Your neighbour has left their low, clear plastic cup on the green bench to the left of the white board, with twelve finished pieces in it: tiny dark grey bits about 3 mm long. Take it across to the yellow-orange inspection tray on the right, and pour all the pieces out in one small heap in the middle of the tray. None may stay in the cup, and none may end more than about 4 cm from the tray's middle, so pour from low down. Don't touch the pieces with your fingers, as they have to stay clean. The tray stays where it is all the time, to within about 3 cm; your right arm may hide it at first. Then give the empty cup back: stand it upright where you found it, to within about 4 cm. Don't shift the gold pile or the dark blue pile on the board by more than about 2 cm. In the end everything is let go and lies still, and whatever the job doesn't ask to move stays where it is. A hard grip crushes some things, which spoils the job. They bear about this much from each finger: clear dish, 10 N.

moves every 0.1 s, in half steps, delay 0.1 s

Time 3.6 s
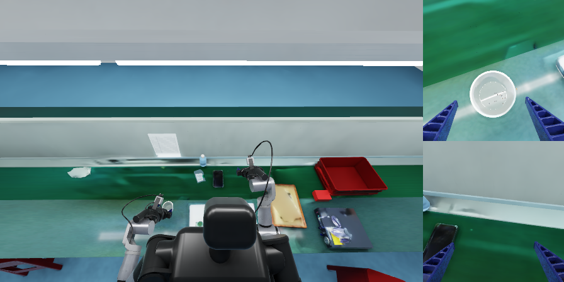C550 R562751404487559580599499516103e574742296 L426788349520574564595500470087e413730240

L508542521500500500495
L507530517500500500495
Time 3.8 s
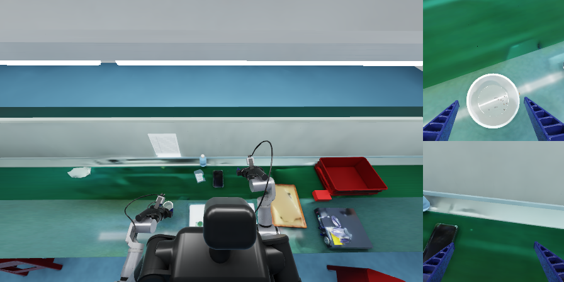C550 R562751404487559580599499516103e574742296 L427793351520574564595500470085e414732242

L505522513500500500495
L505510507500500500495
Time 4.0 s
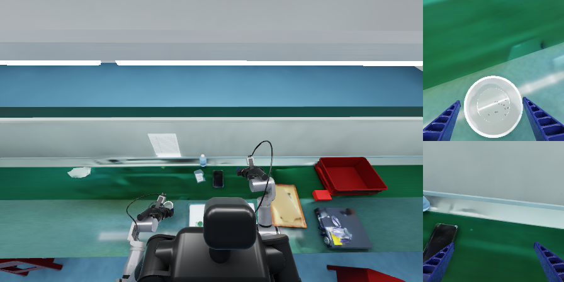C550 R562751404487559580599499516103e574742296 L427794352520574564596500470082e415733243

L502504502500500500495
L502500502500500500495
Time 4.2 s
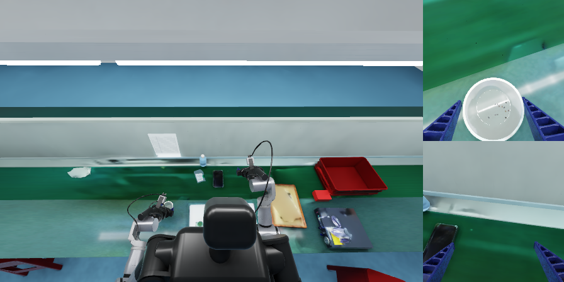C550 R562751404487559580599499516103e574742296 L427795352520574564596500471078e415734244

L502500502500500500495
L502500502500500500495
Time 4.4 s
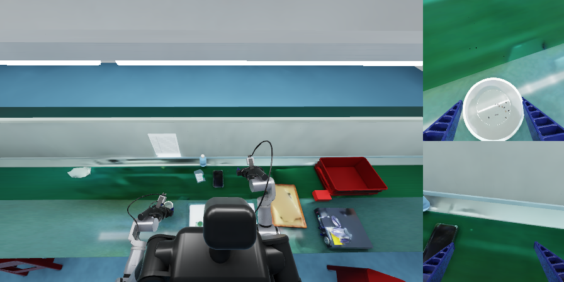C550 R562751404487559580599499516103e574742296 L427795352520574564596500471075e415734244

L502500500500500500495
L502500500500500500495
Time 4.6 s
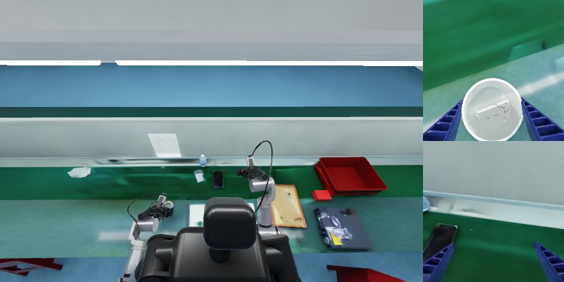C550 R562751404487559580599499516103e574742296 L427795352520574564596500471072e415734244

hold
hold
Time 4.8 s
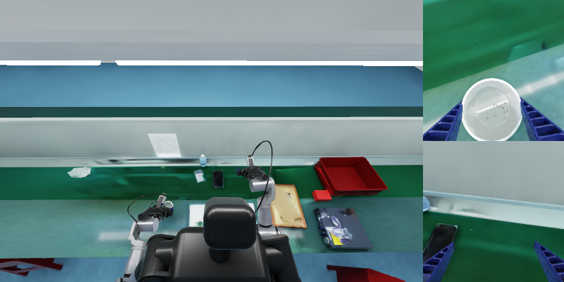C550 R562751404487559580599499516103e574742296 L427795352520574564596500471071e415734244

hold
R494502489502496502495 L504478501500502498500
R490506477504494501495 L508458501
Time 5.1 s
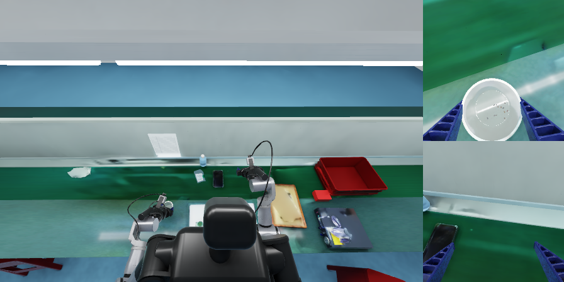C550 R562751404486558580598500517102e574742294 L428794352521574564595499470071e415734244

R483510462507490503495e540510452 L530430511500512498495
R473512452507486505495e553508437 L555416514497520494508
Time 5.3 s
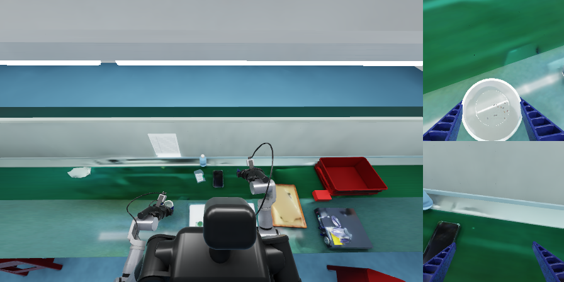C550 R561752401484557581598500519099e576743291 L429790352522575563595498469071e413733245

R470518438509482502495 L584414525499530492500
R459520430511478506495 L605426527498536490500
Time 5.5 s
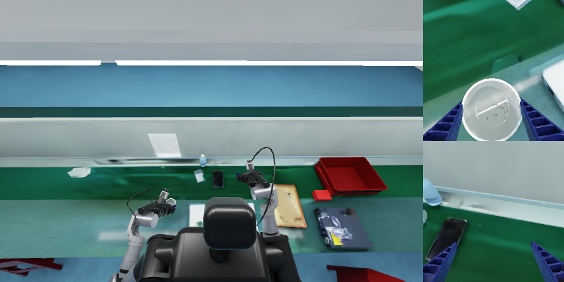C550 R558753396479554581597501525096e581744285 L436782354529575559592495461070e410732249

R454522425513476506495 L619442529496538489500
R452522426513476506495e537494402 L621452528496538489500
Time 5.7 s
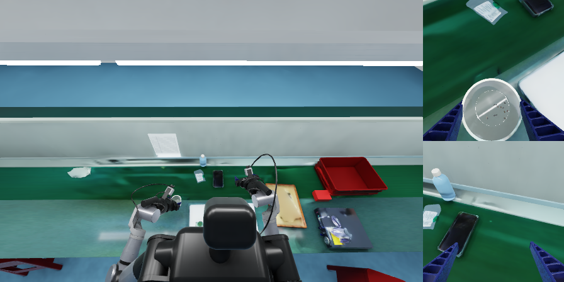C550 R553755389471549582594502533092e583745275 L448775356540574554586491449070e407731258

R448522426512476508495e540486409 L623464528496538489500
R444526427511476506495 L623470528496536489500
